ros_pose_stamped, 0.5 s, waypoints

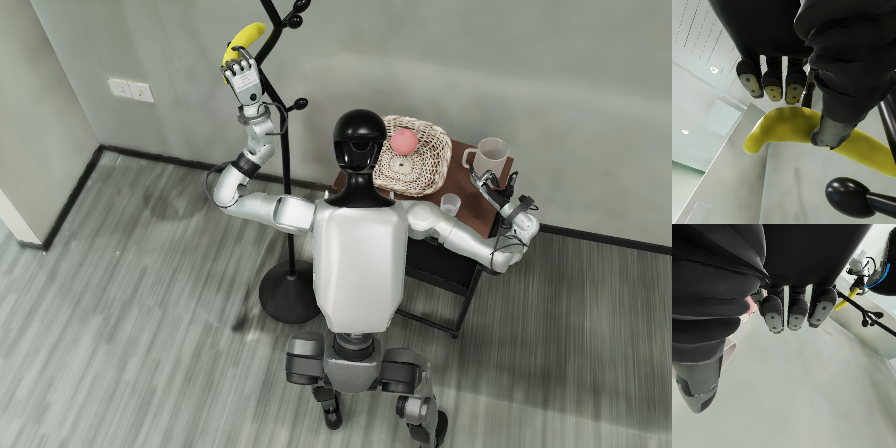R 170 -367 905, 88 -39 26, -40 -92 -2, 87, tips -26 -53 133, -33 -164 124, -3 -86 83, 11 -91 81, 23 -97 75. L 313 247 1175, 97 20 12, -14 10 98, 29, tips 4 80 134, 4 124 137, 9 90 84, 21 92 80, 32 98 73. Camera -760 99 2098, 55 -4 -83, -7 -100 0
right_pose: {position: {x: 0.1704, y: -0.3667, z: 0.9054}, orientation: {x: 0.594, y: -0.132, z: 0.779, w: 0.154}}
right_gripper: {position: 0.0871}
right_thumb: {thumb_x: -0.0256, thumb_y: -0.0532, thumb_z: 0.1333}
right_index: {index_x: -0.0333, index_y: -0.1644, index_z: 0.1240}
right_middle: {middle_x: -0.0027, middle_y: -0.0859, middle_z: 0.0834}
right_ring: {ring_x: 0.0105, ring_y: -0.0905, ring_z: 0.0814}
right_little: {little_x: 0.0230, little_y: -0.0973, little_z: 0.0752}
left_pose: {position: {x: 0.3127, y: 0.2474, z: 1.1747}, orientation: {x: 0.386, y: 0.539, z: 0.548, w: 0.510}}
left_gripper: {position: 0.0286}
left_thumb: {thumb_x: 0.0040, thumb_y: 0.0803, thumb_z: 0.1345}
left_index: {index_x: 0.0044, index_y: 0.1237, index_z: 0.1371}
left_middle: {middle_x: 0.0086, middle_y: 0.0900, middle_z: 0.0841}
left_ring: {ring_x: 0.0213, ring_y: 0.0923, ring_z: 0.0804}
left_little: {little_x: 0.0316, little_y: 0.0983, little_z: 0.0727}

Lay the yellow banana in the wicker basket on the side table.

right_pose: {position: {x: 0.1670, y: -0.3712, z: 0.9077}, orientation: {x: 0.590, y: -0.140, z: 0.778, w: 0.161}}
right_gripper: {position: 0.0908}
right_thumb: {thumb_x: -0.0254, thumb_y: -0.0535, thumb_z: 0.1334}
right_index: {index_x: -0.0330, index_y: -0.1641, index_z: 0.1243}
left_pose: {position: {x: 0.3128, y: 0.2474, z: 1.1746}, orientation: {x: 0.386, y: 0.539, z: 0.549, w: 0.510}}
left_gripper: {position: 0.0000}
left_thumb: {thumb_x: 0.0038, thumb_y: 0.0797, thumb_z: 0.1348}
